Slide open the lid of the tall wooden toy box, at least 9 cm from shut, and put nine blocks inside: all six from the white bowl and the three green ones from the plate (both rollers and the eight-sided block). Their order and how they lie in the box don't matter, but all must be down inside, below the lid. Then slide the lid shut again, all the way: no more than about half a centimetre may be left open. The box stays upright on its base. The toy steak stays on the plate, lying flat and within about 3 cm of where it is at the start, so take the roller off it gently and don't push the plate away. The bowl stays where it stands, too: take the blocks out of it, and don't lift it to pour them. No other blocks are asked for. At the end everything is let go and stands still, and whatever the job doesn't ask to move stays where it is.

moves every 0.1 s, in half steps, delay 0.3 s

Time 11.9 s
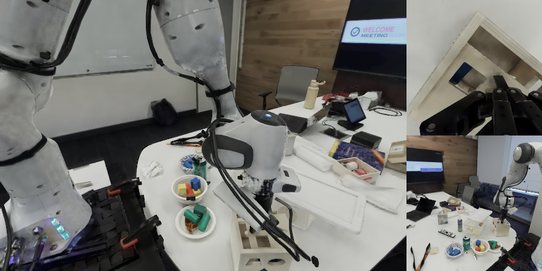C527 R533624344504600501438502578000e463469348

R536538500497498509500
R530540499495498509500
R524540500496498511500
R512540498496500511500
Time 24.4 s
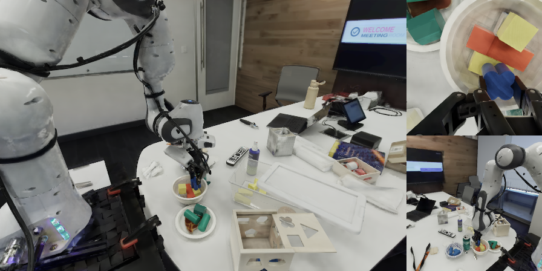C527 R488639415504600496431506572035e444474387

R514402437502500502490
R522418422
R529432414502500502490
R532442410504500501490
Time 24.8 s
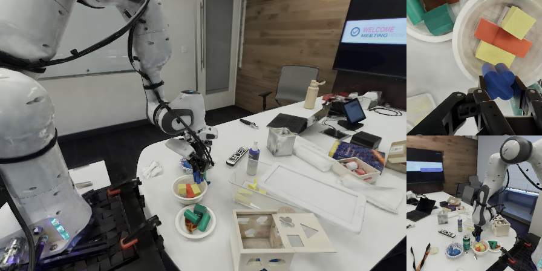C527 R492628413506600497431506573035e442468382

R535450412
R535454415504498501490
R536456421506498501490
R535456424506496501490
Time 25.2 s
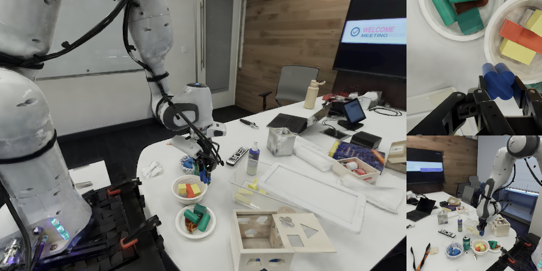C527 R500621402507600499432505573035e443462373

R537458423508496501490
R537460423508498499490
R537462423506498499490
R537464425506498499490
